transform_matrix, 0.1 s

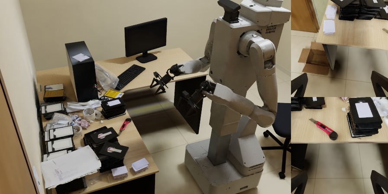R 520 -175 206, 80 0 -61, 0 -100 0, 89. L 484 197 267, 79 10 -61, 13 -99 0, 89. Base. Head 0 29. Camera 1187 1452 1349, -29 -77 -56, -94 35 0
right matrix: 0.606 -0.004 0.795 0.520 -0.005 -1.000 -0.001 -0.175 0.795 -0.003 -0.606 0.206; gripper: 0.089
left matrix: 0.604 0.134 0.785 0.484 0.085 -0.991 0.103 0.197 0.792 0.004 -0.610 0.267; gripper: 0.089
base: 0.000 0.000 0.000
head: 0.000 0.504

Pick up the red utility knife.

right matrix: 0.606 -0.005 0.795 0.521 -0.005 -1.000 -0.002 -0.175 0.795 -0.003 -0.606 0.206
left matrix: 0.604 0.134 0.786 0.485 0.085 -0.991 0.103 0.197 0.792 0.005 -0.610 0.266
base: 0.009 -0.002 0.000
